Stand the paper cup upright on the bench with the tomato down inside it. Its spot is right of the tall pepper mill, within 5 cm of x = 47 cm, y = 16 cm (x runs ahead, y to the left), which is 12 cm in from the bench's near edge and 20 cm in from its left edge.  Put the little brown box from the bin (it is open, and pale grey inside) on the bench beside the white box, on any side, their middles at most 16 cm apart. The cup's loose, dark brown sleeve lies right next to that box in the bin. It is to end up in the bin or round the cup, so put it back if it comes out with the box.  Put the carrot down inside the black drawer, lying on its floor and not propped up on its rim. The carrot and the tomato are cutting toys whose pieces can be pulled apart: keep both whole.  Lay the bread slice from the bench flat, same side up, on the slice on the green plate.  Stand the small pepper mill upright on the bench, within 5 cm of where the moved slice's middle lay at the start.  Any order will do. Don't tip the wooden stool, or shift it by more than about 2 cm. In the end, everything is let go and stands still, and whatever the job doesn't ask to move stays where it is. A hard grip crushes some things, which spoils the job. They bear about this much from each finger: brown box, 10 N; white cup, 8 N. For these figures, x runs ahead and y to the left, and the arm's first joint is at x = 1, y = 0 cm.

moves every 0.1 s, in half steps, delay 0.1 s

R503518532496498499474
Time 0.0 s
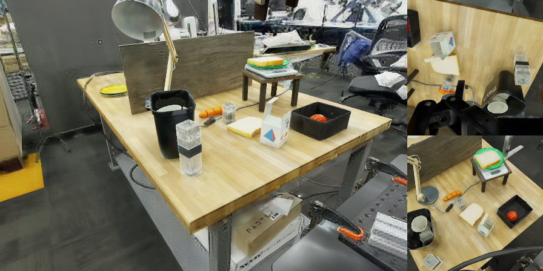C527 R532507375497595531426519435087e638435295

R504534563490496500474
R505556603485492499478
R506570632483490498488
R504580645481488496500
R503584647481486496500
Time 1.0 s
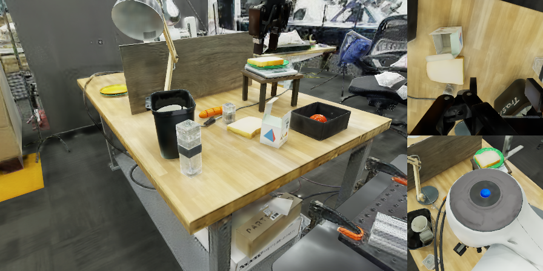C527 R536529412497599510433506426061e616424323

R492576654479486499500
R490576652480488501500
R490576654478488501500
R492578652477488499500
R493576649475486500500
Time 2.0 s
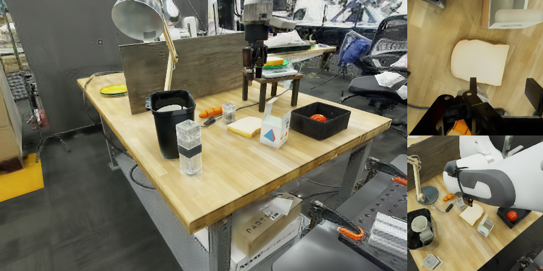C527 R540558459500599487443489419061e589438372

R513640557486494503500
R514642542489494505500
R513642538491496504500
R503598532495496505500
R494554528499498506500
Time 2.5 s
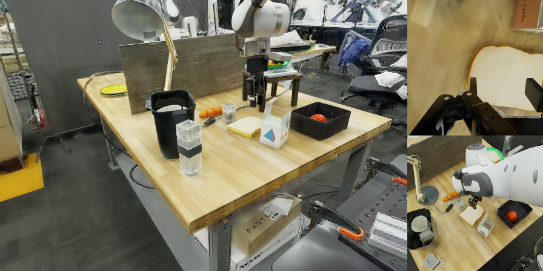C527 R546588467503597477445482418061e583457390

R487514524502498508500
R484490520504498507500
R487484515504500507500
R490488510502500508500
R495492505
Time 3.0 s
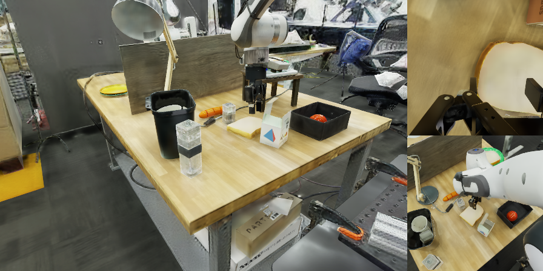C527 R545593470502597477446482418061e583462393

R500494502
hold
hold
R499498496
R499498494
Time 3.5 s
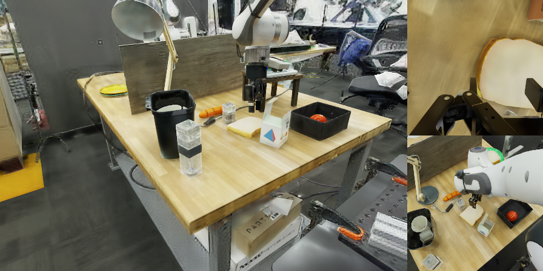C527 R544593471500597477447480418061e584462394

R501498496
R503498495
R503498495
R503498495
R503500497
hold
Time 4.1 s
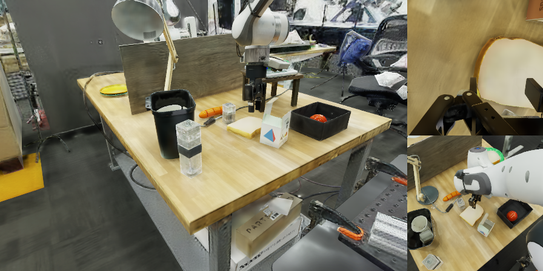C527 R544592471500597477447480418061e584462393

hold
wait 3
R500520500
R500542500
R500556500
R498566500
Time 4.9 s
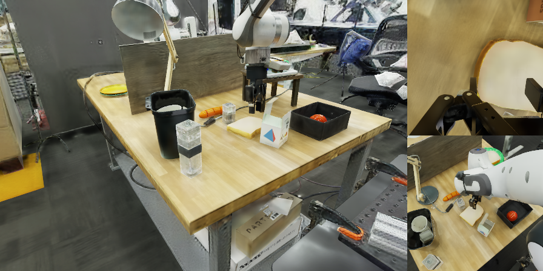C527 R545594470500597477447481418061e584462394

R495556503
R493542506
R491530506
R490522509
R471520490500494500500
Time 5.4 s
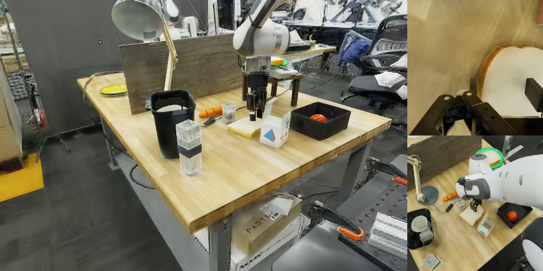C527 R546600469500597477446481418061e583465395

R454522469500492500500
R437524449500482500500
R431524434500476500500
R449522446502478498500
R458516442502472498500
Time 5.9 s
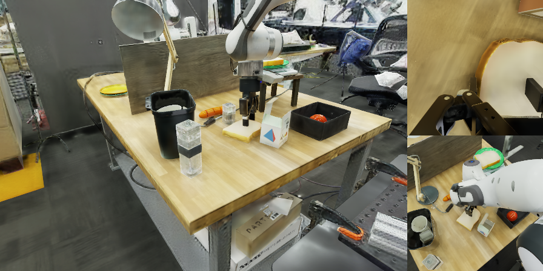C527 R538602463500597477451480415061e580465394

R462514433501468496500
R472516441501472496500
R472518431502470498500
R470518423502466498500
R479516433500472498500
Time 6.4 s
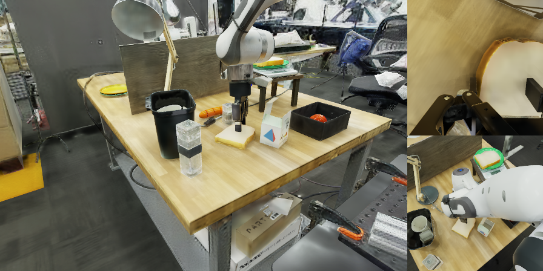C527 R528603452503598478467480408062e576462389

R481518424500470500500
R481520418500468502500
R488518431502472502500
R490516420502470502500
R490516412501468504500
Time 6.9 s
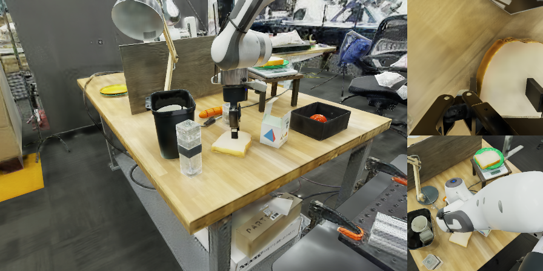C527 R523603440504598480483481403062e575458385

R493518426500472502500
R496516419500470502500
R496516413501468504500
R498518427500474502500
R500518418500472502500
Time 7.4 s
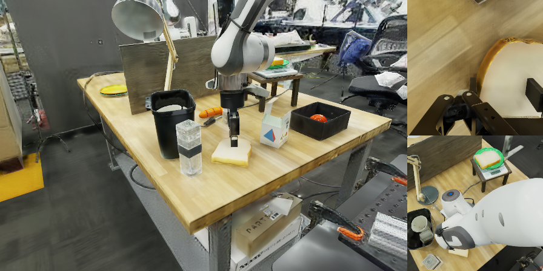C527 R520603426504598481500481402062e575453381

R500518412499468504500
R501518426498474502500
R506516419498478502500
R509514414500480500500
R510516426500484500500
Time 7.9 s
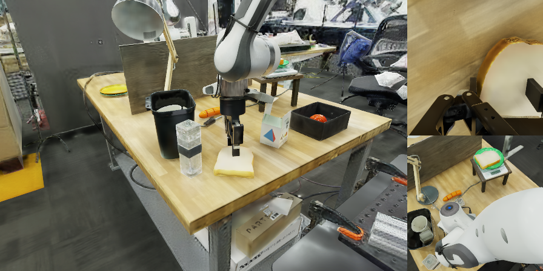C527 R519603413503598481514481403062e576449378

R511516422500488498500
R511518424500492498500
R512516427500494498500
R510512444
R509512451
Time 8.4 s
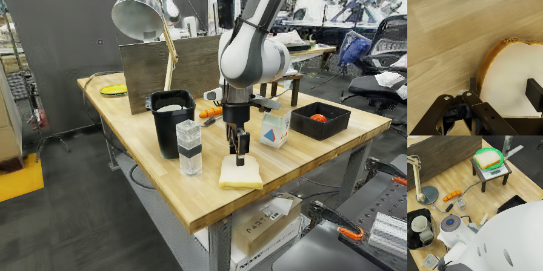C527 R520603401503598482520481404062e576446374

R506512455
R503510458
R499510461
R498508466
R497508468
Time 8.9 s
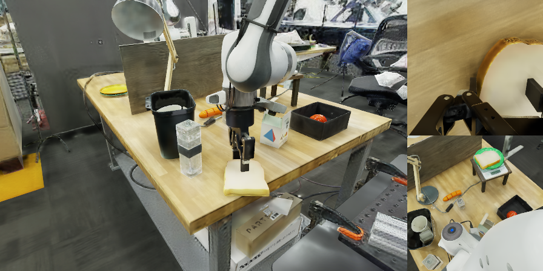C527 R522603394503598482522481404062e577444371

R495508470
R495508470
R494508475
R493508479
R491508486
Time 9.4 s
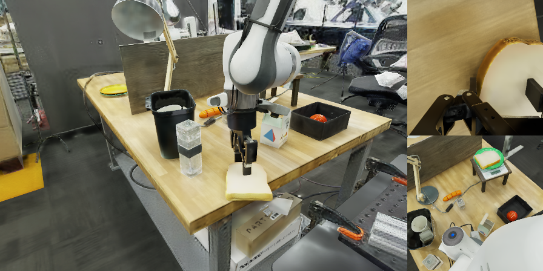C527 R523603391504598482522481404062e577443370

R491508488
R490508490
R500500500500500500500
hold
hold
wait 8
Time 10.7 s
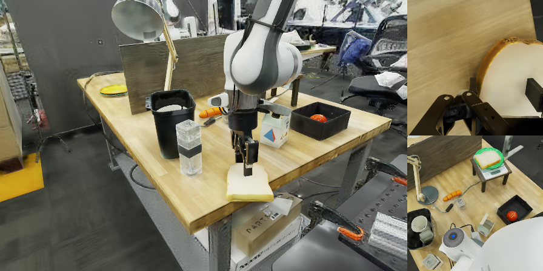C527 R523603390504598482522481404062e577443370

hold
hold
hold
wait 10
R497492507
R495480513
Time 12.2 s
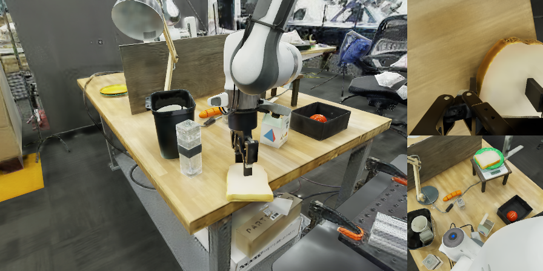C527 R523603390504598482522482404062e577443370

R496456509
R501434504
R505424485506474488494
R509422467512450481494
R509430451518426473500
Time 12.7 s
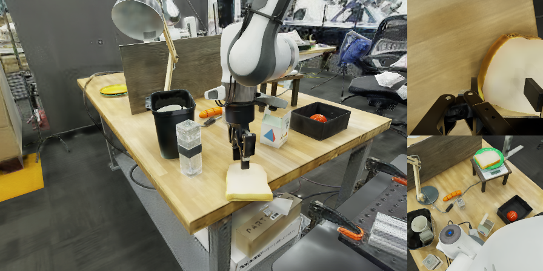C527 R522598392506598483527483405057e578441368

R509440439523414468500
R510448436527408465500
R511452440529406465500
R510452446529406465500
R509452451529406465500
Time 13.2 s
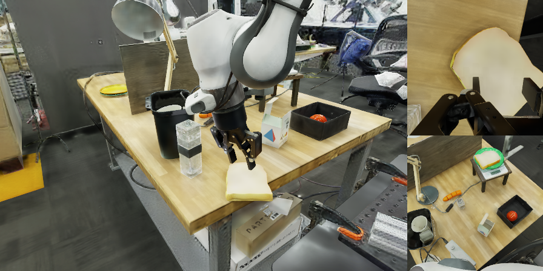C527 R521591380527596508572485433055e576437356

R510454455529406465500
R510458453529404465500
R514466454525406457500
R519474457521408450500
R522486460516418435500
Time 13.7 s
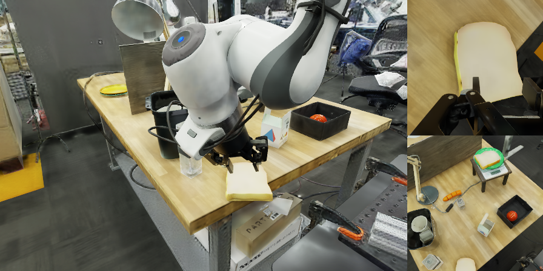C527 R521587372532586540594477476055e572436347

R521500465513426423500
R515514466511432413500
R509528467512434409500
R507536468512436407500
R507542468513436405500
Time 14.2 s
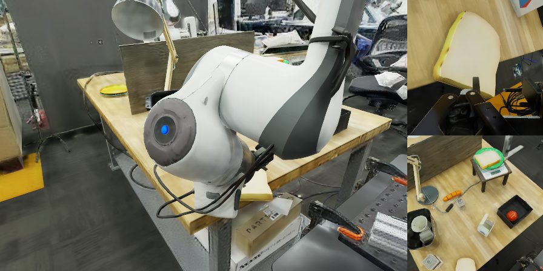C527 R524586364538565566577439515055e561443341

R506546472512442411500
R504550474512450417500
R505558487509464430500
R503562497507476441500
R501542506507486459500
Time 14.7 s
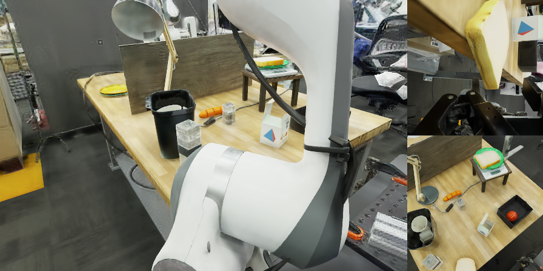C527 R526598358537539584528409530055e543463335

R498518509506492472500
R497498507504496483500
R495482503503498487500
R497476503503498487500
R500476502503498487500
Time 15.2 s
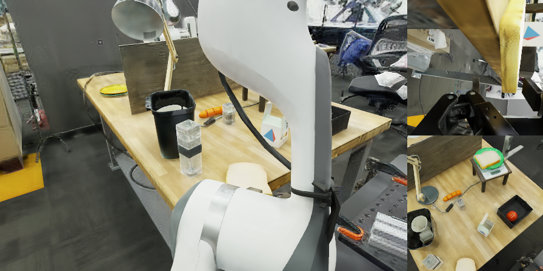C527 R526604359538534586517406529055e538473334

R504482499502498491500
R507486496501500494500
R507490496
R506492499
R502492502
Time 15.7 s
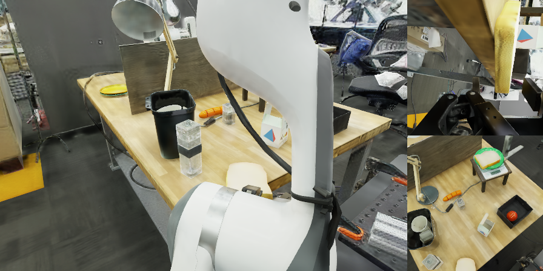C527 R526603359538531587512405528055e538473332

R500494502
R500496502
hold
hold
R504502501
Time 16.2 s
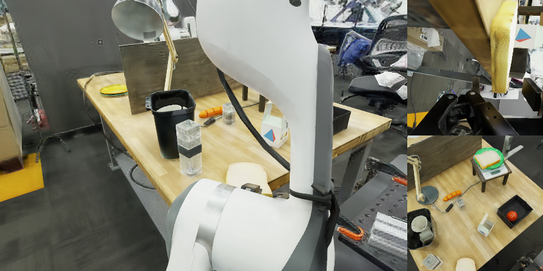C527 R526601359538531587512405528055e538472332

R504502501
R504502501
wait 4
R504504516
R509506529
R512508544
R514510550
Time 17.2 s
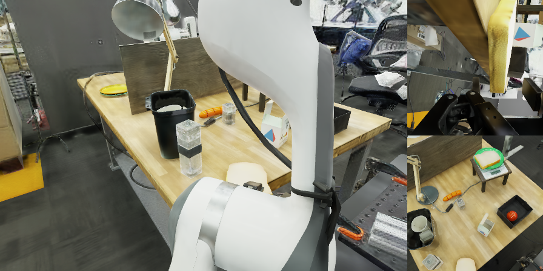C527 R528601361539530587512405528055e538472333

R512512555
R510512553
R504512536497496503480
R499510521497496503480
R494508508498494502484
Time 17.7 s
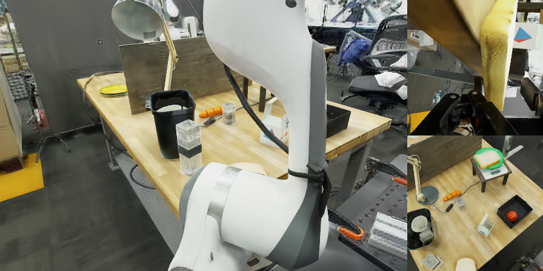C527 R531602370541530586512405527046e539471337

R490508502499494504495
R490508500499494504500
R490508500499494504500
R492506500
R496502499
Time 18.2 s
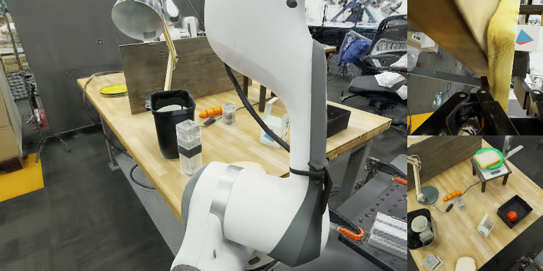C527 R530602371539531587511405528036e539471337

hold
hold
hold
R500498500500500500464
R500496500500500500464
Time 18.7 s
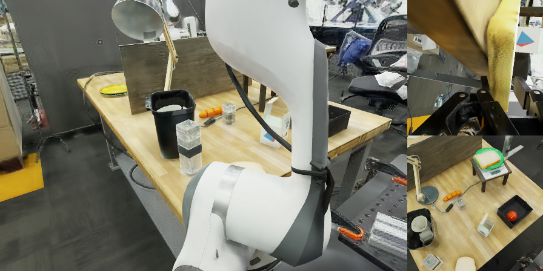C527 R530603371538531587512405529036e539470337

R500494500500500500468
R500492500500500500476
R500492500500502500476
R502490498500502498477
R502484498
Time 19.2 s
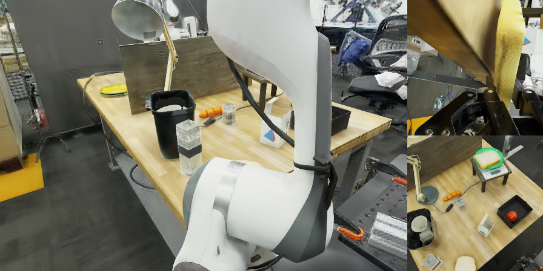C527 R530601371537531588513405528022e540468337

R503480497
R503454495
R503428495
R505398493497502497480
R506374492497504495482
